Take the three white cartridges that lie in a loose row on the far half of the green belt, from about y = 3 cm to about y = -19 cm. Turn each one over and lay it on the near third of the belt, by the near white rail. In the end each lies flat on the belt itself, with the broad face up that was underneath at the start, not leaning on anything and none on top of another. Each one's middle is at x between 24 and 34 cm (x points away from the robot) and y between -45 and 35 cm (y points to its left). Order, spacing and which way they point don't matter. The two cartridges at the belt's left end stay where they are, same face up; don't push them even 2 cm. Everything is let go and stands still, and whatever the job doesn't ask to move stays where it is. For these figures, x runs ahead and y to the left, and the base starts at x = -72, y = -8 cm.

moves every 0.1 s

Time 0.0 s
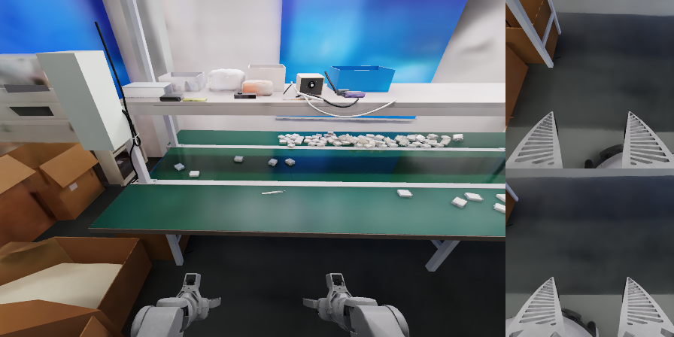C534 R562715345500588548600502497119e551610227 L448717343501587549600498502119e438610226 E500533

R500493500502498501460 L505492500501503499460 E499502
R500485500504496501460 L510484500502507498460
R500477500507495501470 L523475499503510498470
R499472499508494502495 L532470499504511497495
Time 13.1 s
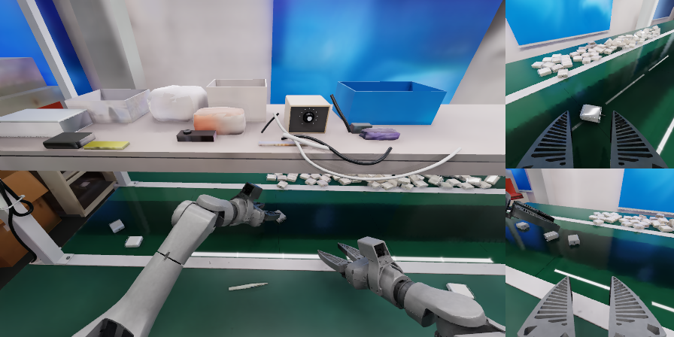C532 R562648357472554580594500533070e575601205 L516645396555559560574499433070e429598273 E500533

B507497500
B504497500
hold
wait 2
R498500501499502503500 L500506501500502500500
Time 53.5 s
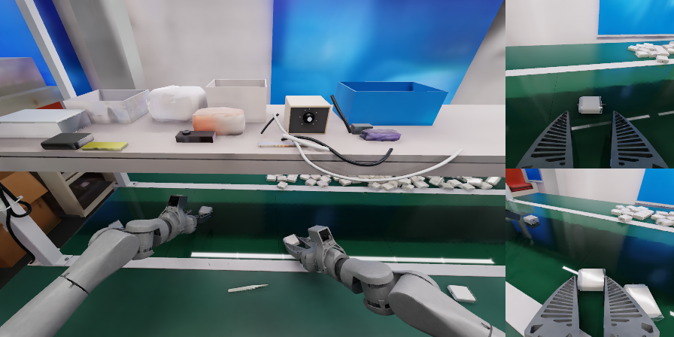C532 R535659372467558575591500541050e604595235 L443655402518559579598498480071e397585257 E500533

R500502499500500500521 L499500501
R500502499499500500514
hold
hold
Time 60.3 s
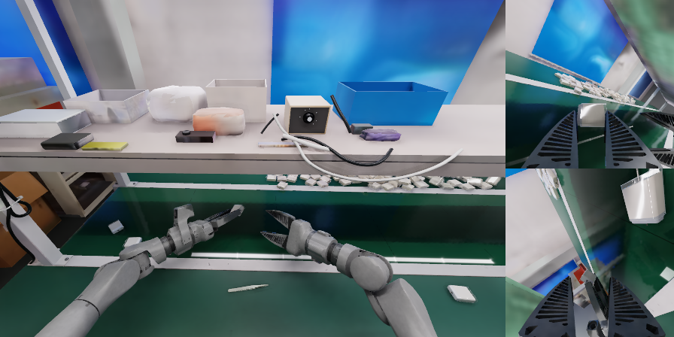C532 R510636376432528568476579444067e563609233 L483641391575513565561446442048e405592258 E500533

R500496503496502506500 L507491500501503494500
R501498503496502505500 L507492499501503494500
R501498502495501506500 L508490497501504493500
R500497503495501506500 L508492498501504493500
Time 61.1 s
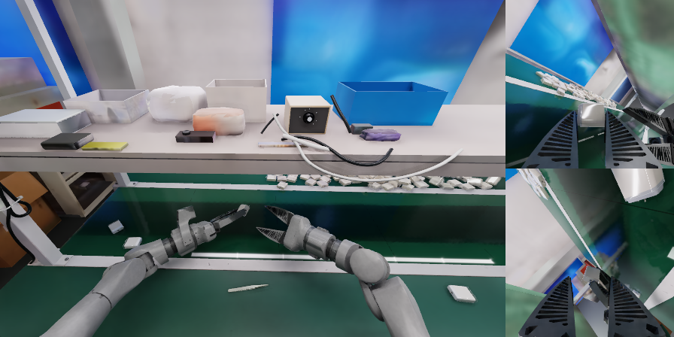C532 R508633377430524567463568437067e559609235 L488638388582502557546439435048e408592265 E500533

R501498502497501504500 L505492500501502495500
R500498502497501504500 L504493500501502495500
R501500502497501503500 L504493499501502496500
R502500501497501502500e507500501 L503493501501502497500
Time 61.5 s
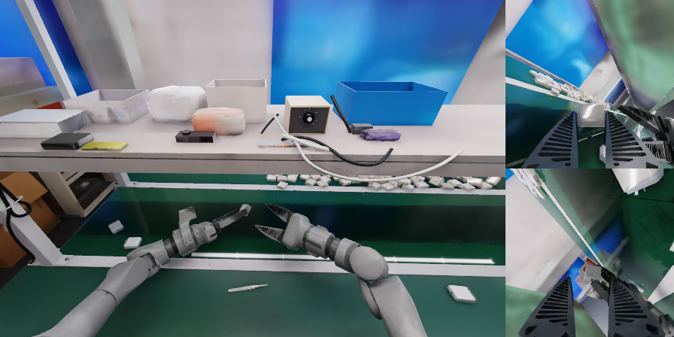C532 R507631378429522567458563435067e558609236 L490637387584497554541438433048e410592268 E500533

R502500501497500502500e509500500 L503493500501502497500
R500500500498500502500 L503493501501502497500
L503494501501501497500
R499502500498500501500 L502494501
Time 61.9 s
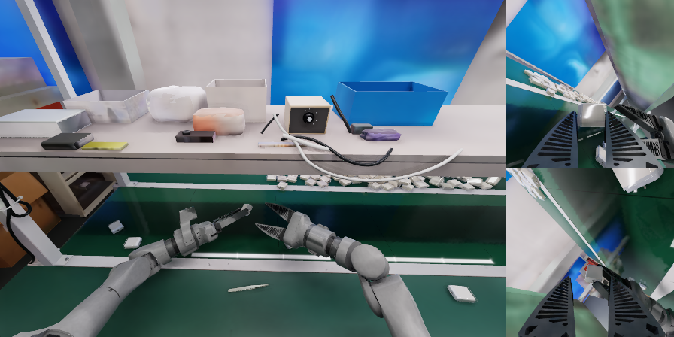C532 R508631378429522567456561434067e560609236 L491636386585495552538437432048e412592270 E500533

R499502500497500502500 L502495500501501498500
R498501500497500502500e507500499 L502495500501502497500
Re509500499 L502495501
R501501500499500501500 L502494502500501498500
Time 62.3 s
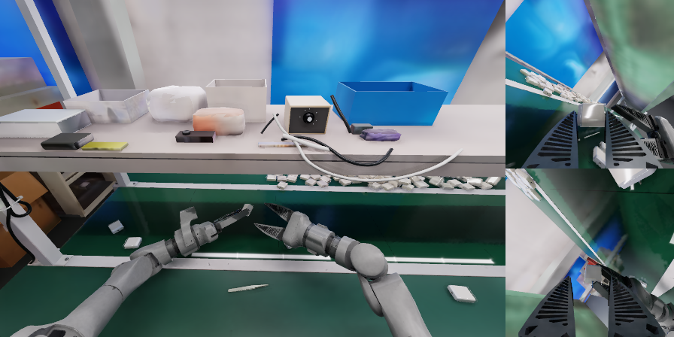C532 R507631378428522566455558432067e561609236 L492635386586493551535436431048e413591272 E500533

R500499500498500502500 L502495500
L503495500500502498500
R499500500498501501500 L503495499501502497500e502495511
R499499500498501502500 L502495501501501497500
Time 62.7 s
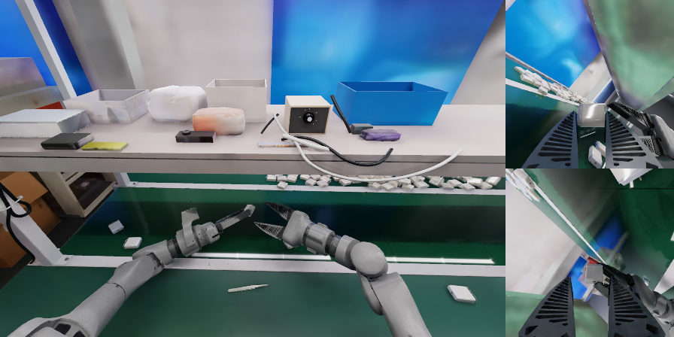C532 R507630379428521566453556432067e561609236 L494635385587491548531435431048e414590275 E500533

L499494503
R499502498498500502500e505500500 L500494502501501498500
R500503498e505500500 L501495501
R501505499 L500495503
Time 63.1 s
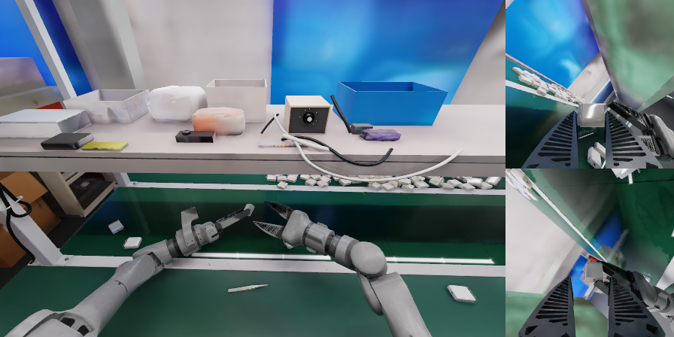C532 R506629378428520566451554431067e562609236 L494634385587489547530435430048e414590277 E500533

R501504499 L500496502
R501503499 L500496501
R501503499 L500497501
R500502499 L500498500
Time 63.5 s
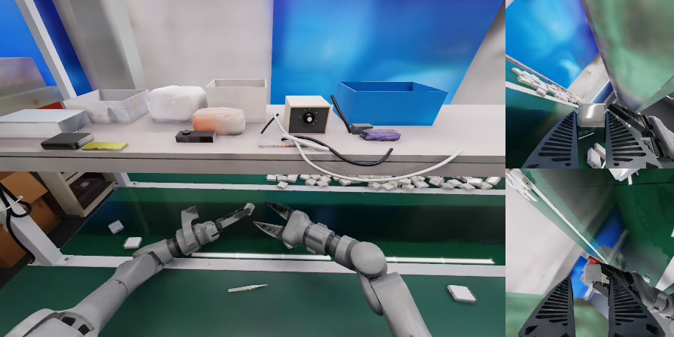C532 R506629378428520566451554431067e562609236 L494634385587489547530435430048e414590277 E500533

hold
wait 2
R495502503
R491504507
R490502511
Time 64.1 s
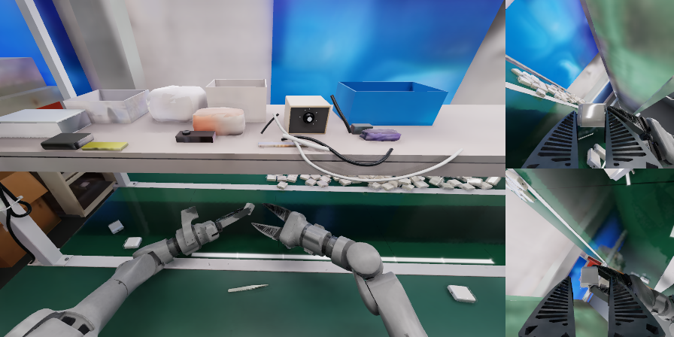C532 R504632379428521566452553430067e561609237 L494633385587488547530435430048e414590277 E500533

R491500511
R490500511501499500500
R489500512
R488498513
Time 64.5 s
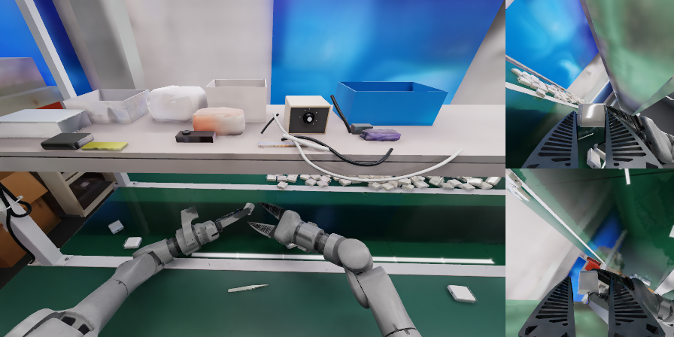C532 R500634383427521565452553430067e560609241 L494633385587488547530435430048e414590277 E500533

R489498511
R491498510501499500495
R491498509501499500495
R493497507501500500490 Le496496503
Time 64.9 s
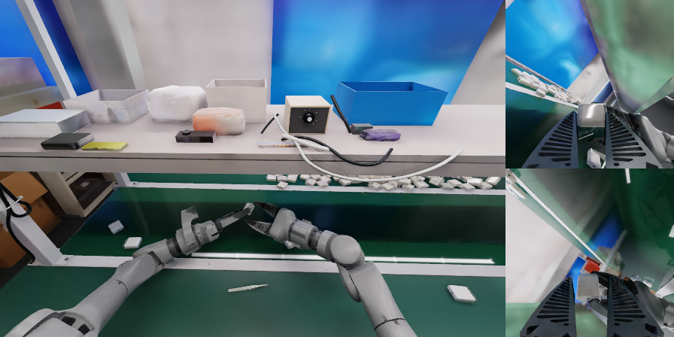C532 R497635386427521565453553429060e558609245 L494633385587488547529435430048e414589277 E500533

R495496505501500500490 Le496495503
R498496503501500500490 L496500503
R499496503501500500490
R499497502501500500490 L501501499
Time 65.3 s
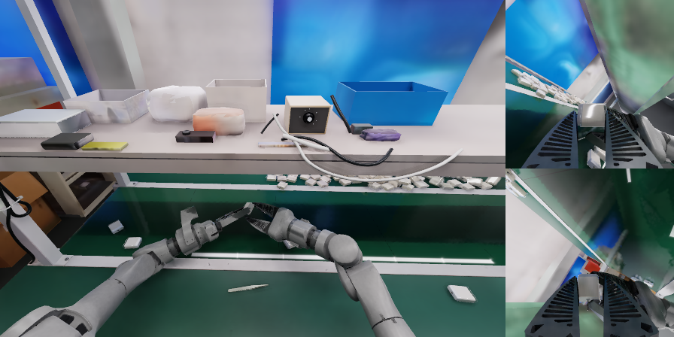C532 R497635386427521565452553430043e558609245 L493633385587488547530436430048e414589278 E500533

R499497502501500500490
R499497501501499500490
R498497500501499500490
R498497500501499500490 L501499500500500500524
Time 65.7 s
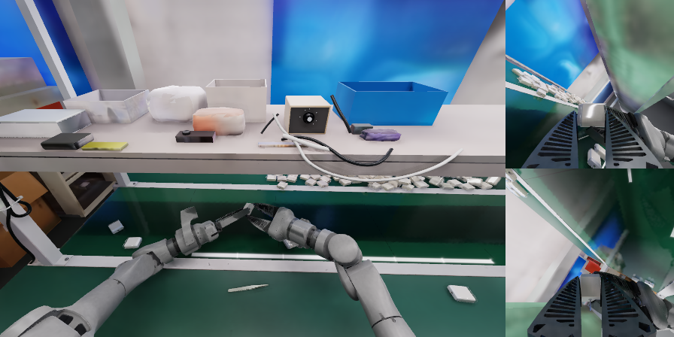C532 R497634387427521565452553430036e558609245 L493633385587489547530435430052e413588278 E500533

R499497500500500500495 L501499499500500500524
R500498499500500500495 L497500497500500500516
R501500499500500500495 L493502496
R503502497503500495505 L491502495
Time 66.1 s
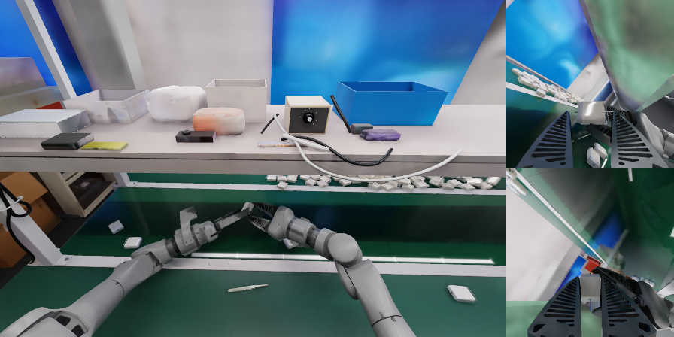C532 R496634387427521565453555430036e558609245 L492633384588489547529436429071e413588277 E500533

R505503496506500491500 L490502495
R506502495509499487500 L489502495
R507503494511499485500 L490501495
R509503493511498484500 L491500496500498502500
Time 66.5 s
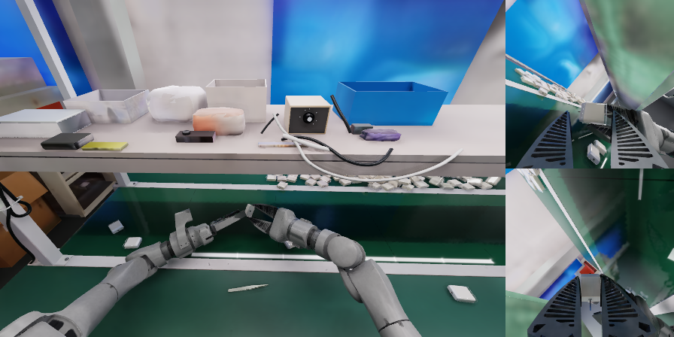C532 R499635385431526567466571438036e562609242 L489634383587489548530436430071e411588275 E500533

R509505491510498484500 L491500496501496504500
R509504492511498484500 L491503493501495506500
R508505491511498484500 L491504492501494507500e480497473
R508506492510497484500 L491503492501494507500e480494474
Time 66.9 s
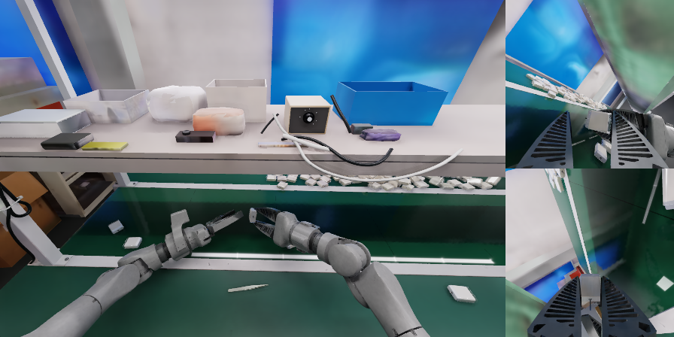C532 R502637383435532569487585449036e567609238 L486634382584495554541440431071e404588266 E500533

R508506492510497484500 L491504491501495508500
R508506492510497483500e508499491 L490503492501495508500
R507506492509496483500e507499491 L491503492501495508500
R506506492509496484500 L492504492501495509500
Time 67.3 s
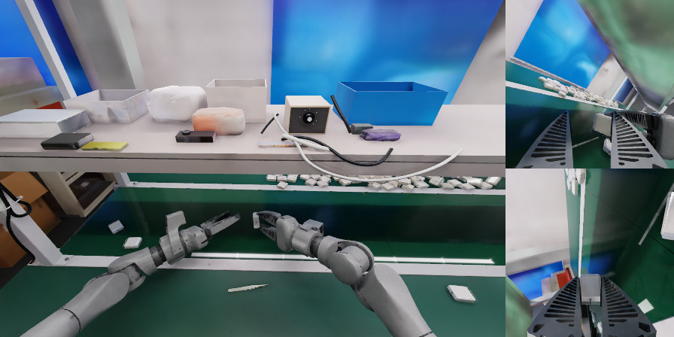C532 R506639381441538571511591461036e571608236 L482635380579503561552446434071e398586257 E500533

R506507493509496484500 L493504491501495509500
R505508493509495484500 L493504491501495509500
R506507493509495484500 L493504491501495509500
R506508493509495483500 L492503492501495509500
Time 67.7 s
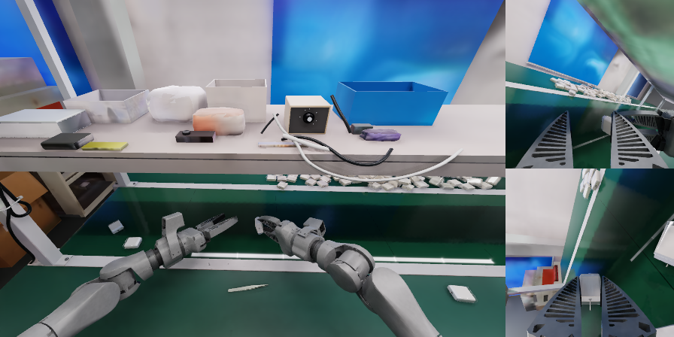C532 R508642378446543572535590474036e576608234 L478636378573511567564454438071e393583250 E500533

R505508494508495483500 L493503491501496509500
R505508495508494484500 L493503491501496509500
R505508496508494484500 L493503492500496509500
R504506498508494483500 L493503492500496509500
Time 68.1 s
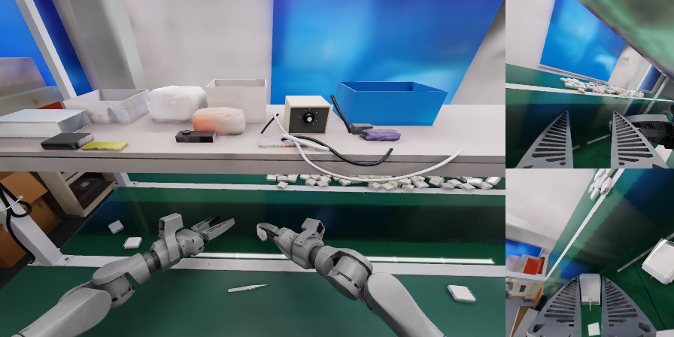C532 R510647376451548573558580486036e581607234 L475636376567519572573463442071e389579244 E500533

R503505499509494483500 L493504491500496510500e493492486
R503506499508493483500 L494505491500496510500
R503506499508493484500 L496506490499496509500
R503504501508493483500e506498505 L495505491499497509500
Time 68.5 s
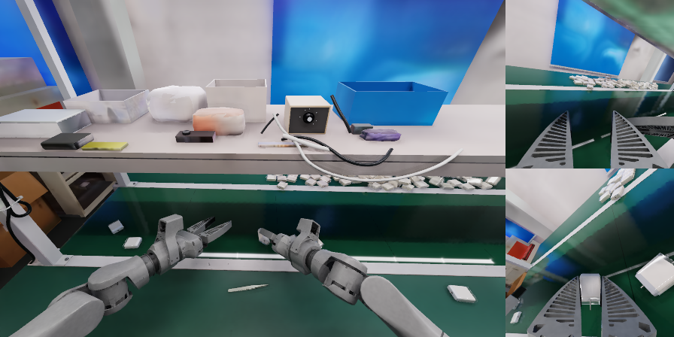C532 R511651375456551574576564501036e585605235 L471637374559527576581473447071e387575240 E500533

R502504500507493483500e505498505 L495504492500497509500
R500503500507492484500 L496503493500497510500
R501503500507492484500 L497503494499497510500
R502502501507492483500 L497502494499497510500
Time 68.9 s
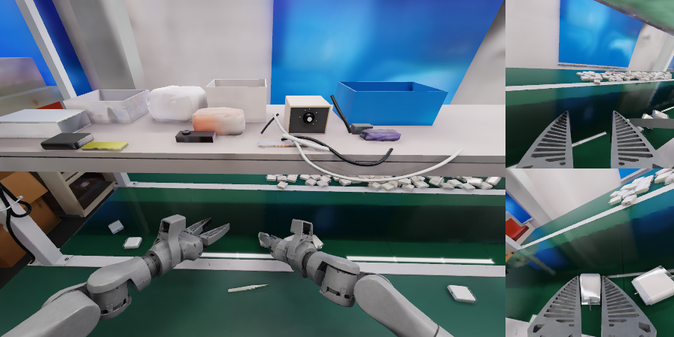C532 R511654374461555574589544515036e588604238 L469637373551534579586483452071e385571238 E500533

R501501502507492483500 L497502495499497510500
R501500503507491484500 L497502495499497510500
R502500503507491484500 L497502496499497510500
R502500503507491484500 L498501496499498508500
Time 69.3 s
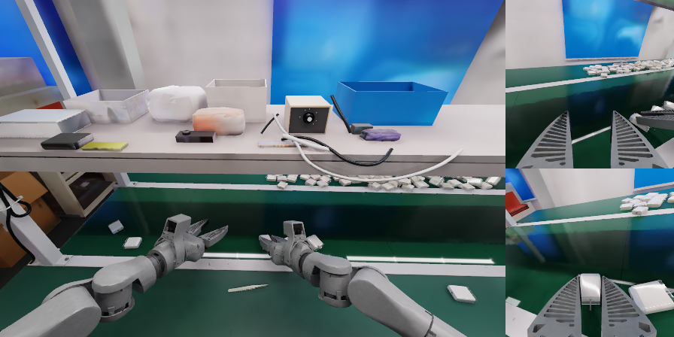C532 R511656374465557574594520529036e591603242 L467638371542541581590494457071e384569238 E500533

R501499503507491484500 L498501496499498507500
R501498503506492486500 L498500497500499505500
R501498503505493488500 L499499498
R501498503504496493500 L498500498
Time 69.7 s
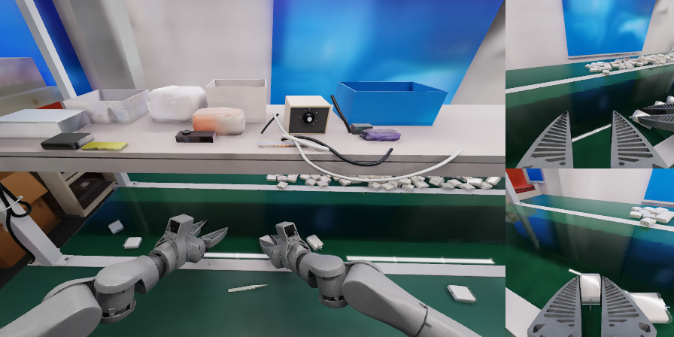C532 R511657374468559574592501540036e593601246 L466638370539544581591498458071e383568239 E500533

R501498503502498498500 L497500498
R500499501 L498500498
R499500502e496502497 L499499498
R498500501e495503497 L498499499
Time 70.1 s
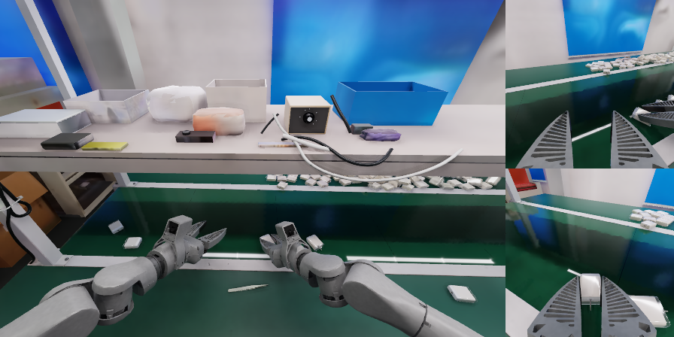C532 R511658375467558575591499541036e594601247 L465639370539544581591498458071e383567238 E500533

R499502499 L499499499
R500502499 L499499498
R500502500 L498499498
R500502500 L498499498
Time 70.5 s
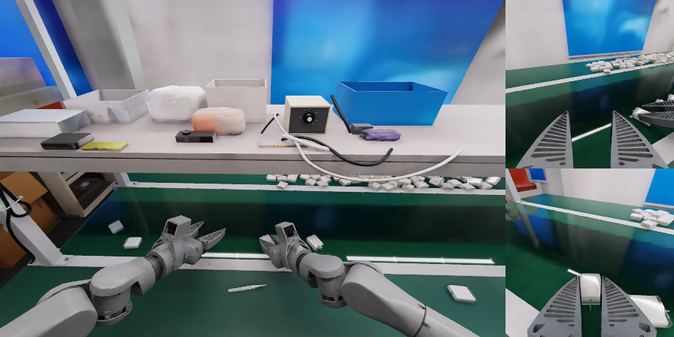C532 R511658375467558575591499541036e593602246 L465639369538544581591498458071e382567238 E500533

R500503499 L499499498
R500504499 L499500498
R500505498
R500505497500500500525
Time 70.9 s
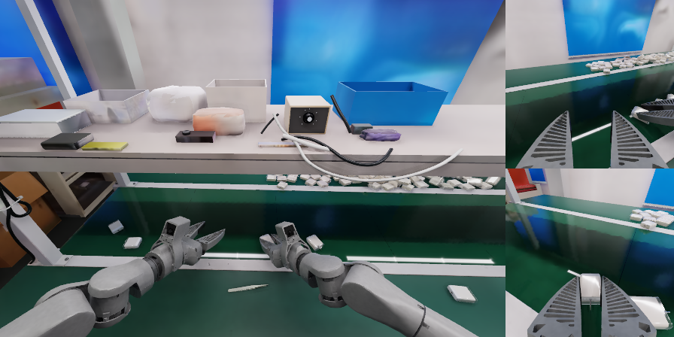C532 R511658375467558575591499541041e593602246 L464639369539544581591498458071e382566237 E500533

R500506497499500500525
R499503497499500500516
R498500498
R498500499
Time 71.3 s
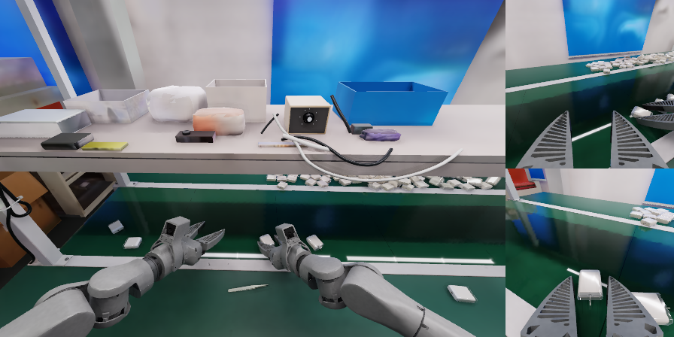C532 R511660375468558574591499541060e593602246 L464639369539544581591499458071e382566237 E500533

R498499499
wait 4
R502494496
R504488492
R509482488
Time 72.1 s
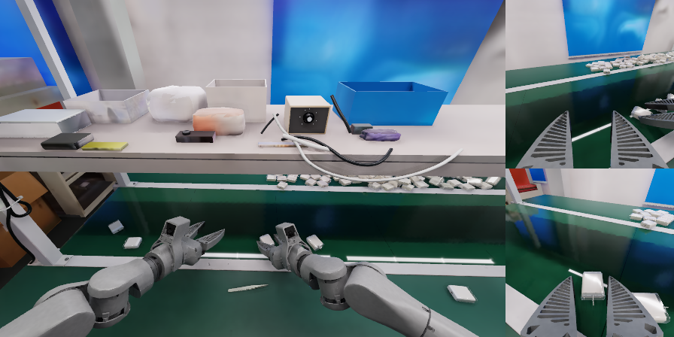C532 R511656372467558574591500541060e594601244 L464639369539544581591499458071e382566237 E500533

R510479484
R511478483
R511479482
R510481484
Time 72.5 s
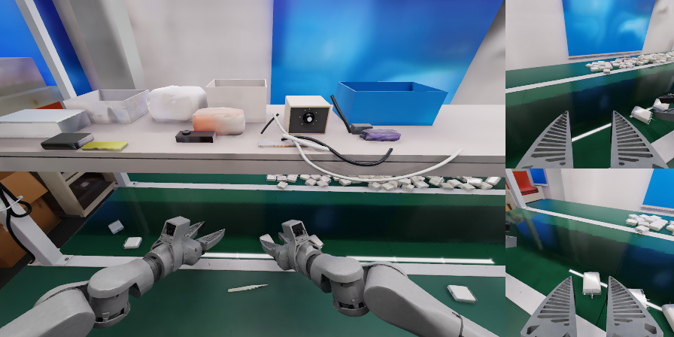C532 R514647366467558574591500541060e599599241 L464639369539544581591499458071e382566237 E500533

R508484486
R506492492
R504499497
R503501500e498502497
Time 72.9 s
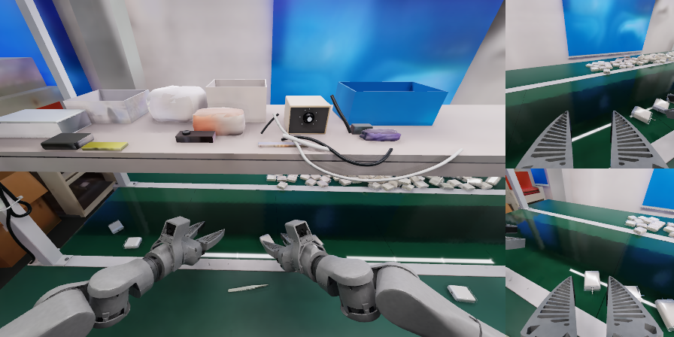C532 R516644363467558574591500541060e602597239 L464639369539544581591499458071e382566237 E500533

R503500501e497502497
hold
hold
hold
hold
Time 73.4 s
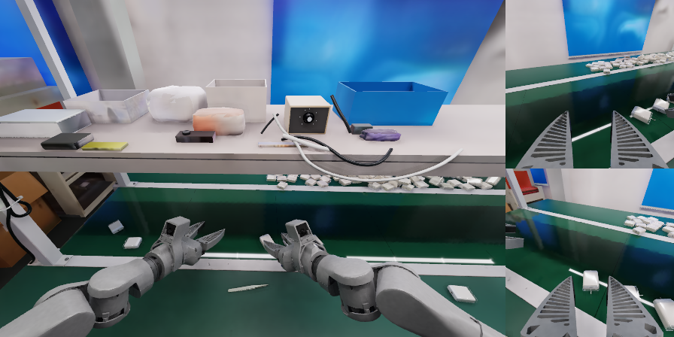C532 R516644363467558574591499541060e601598239 L464639369539544581591499458071e382566237 E500533

hold
hold
hold
hold
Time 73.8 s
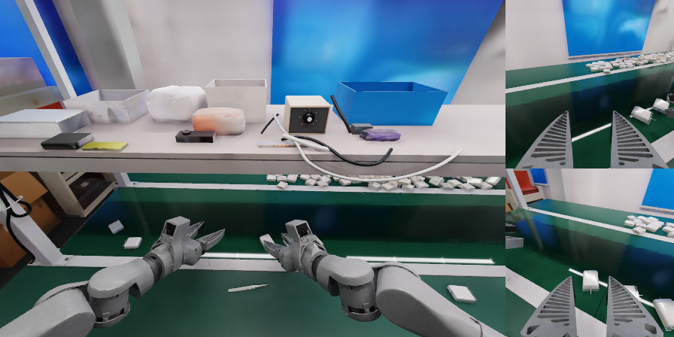C532 R516644363467558574591499541060e601598239 L464639369539544581591499458071e382566237 E500533

hold
hold
hold
hold
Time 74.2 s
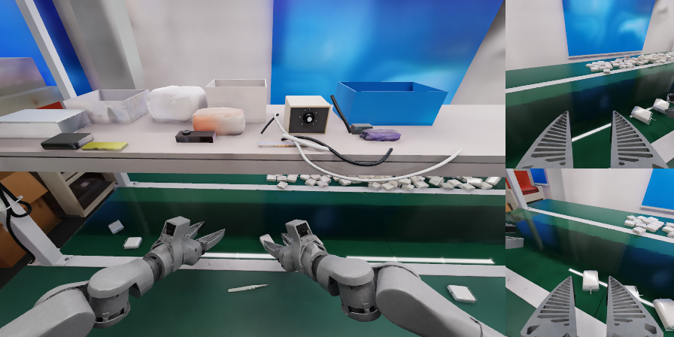C532 R516644363467558574591499541060e601598239 L464639369539544581591499458071e382566237 E500533

hold
hold
hold
hold
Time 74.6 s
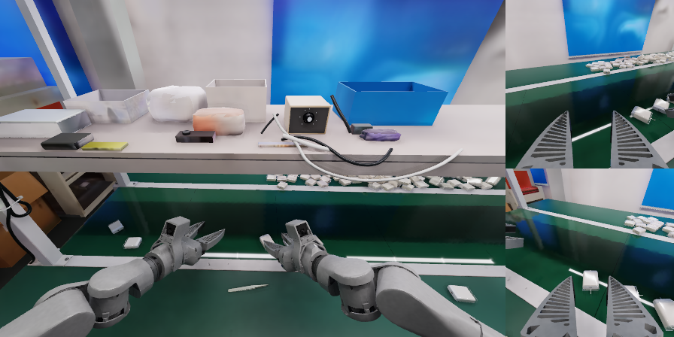C532 R516644363467558574591499541060e601598239 L464639369539544581591499458071e382566237 E500533

done
